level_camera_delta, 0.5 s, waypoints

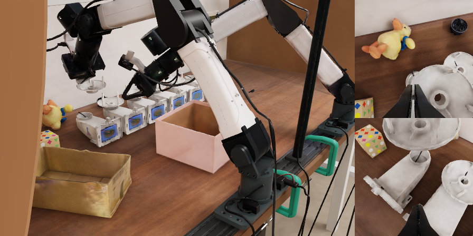R -153 359 998, -80 60 0, 0 0 100, 0. L -282 307 988, -37 76 54, 82 -1 57, 4. Camera 480, 0 40 92, 100 1 0

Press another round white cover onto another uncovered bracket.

R482510472499502501500 L474544500496492498496
